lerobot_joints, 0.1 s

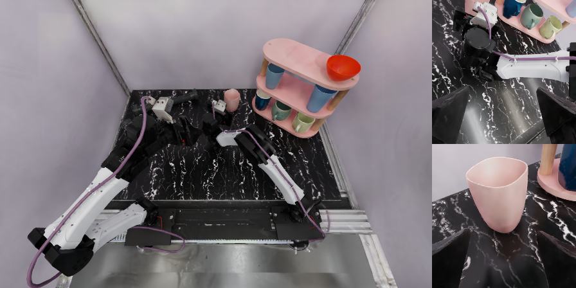R joints 43 151 101 52 75 2, 533 -29 76, 85 -52 1, -52 -85 -7, 87. L joints -34 50 55 -22 3 -24, 246 115 311, 76 -57 -29, -44 -80 41, 87. Camera -136 21 855, 51 0 -86, -2 -100 -2
{"right_j1.pos": 43.3, "right_j2.pos": 151.4, "right_j3.pos": 101.4, "right_j4.pos": 51.6, "right_j5.pos": 74.8, "right_j6.pos": 2.4, "right_grip.pos": 100, "left_j1.pos": -33.8, "left_j2.pos": 50.0, "left_j3.pos": 55.0, "left_j4.pos": -22.5, "left_j5.pos": 2.6, "left_j6.pos": -24.4, "left_grip.pos": 100}

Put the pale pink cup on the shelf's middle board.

{"right_j1.pos": 42.5, "right_j2.pos": 155.1, "right_j3.pos": 103.7, "right_j4.pos": 51.3, "right_j5.pos": 72.4, "right_j6.pos": -0.2, "right_grip.pos": 100, "left_j1.pos": -33.8, "left_j2.pos": 50.0, "left_j3.pos": 55.0, "left_j4.pos": -22.5, "left_j5.pos": 2.6, "left_j6.pos": -24.4, "left_grip.pos": 100}
